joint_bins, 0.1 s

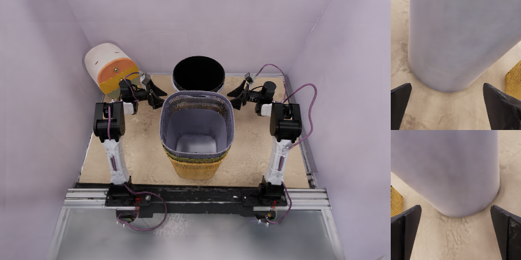R joints -4 129 75 52 -81 19, 480 -168 122, 24 97 -2, 90 -23 -36, 88. L joints 3 129 77 49 80 -16, 483 159 123, 22 -97 -2, -91 -22 35, 88. Camera -163 13 952, 48 -1 -88, 0 -100 1

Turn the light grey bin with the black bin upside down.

130 130 132 125 127 127 255 125 131 132 126 129 129 255
